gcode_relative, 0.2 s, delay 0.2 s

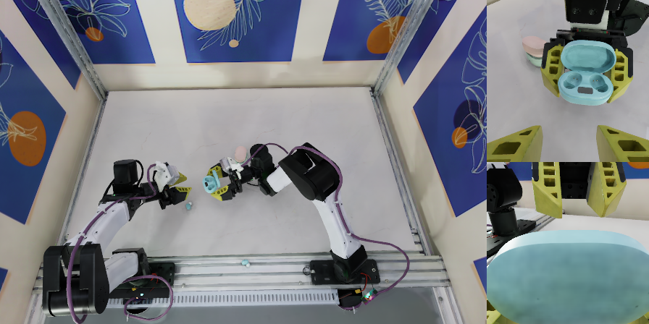R 259 98 86, -33 94 -3, 94 33 -1, 58. L 245 170 129, 39 -83 -39, -90 -44 4, 35. Camera -179 -9 961, 52 0 -86, -2 -100 -1

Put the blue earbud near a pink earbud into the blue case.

T1 G91 G1 X0.0 Y0.0 Z0.0 A0.0 B0.0 C0.0 S17.9
T2 G91 G1 X-8.4 Y7.7 Z-14.6 A4.0 B1.5 C-1.1 S36.0
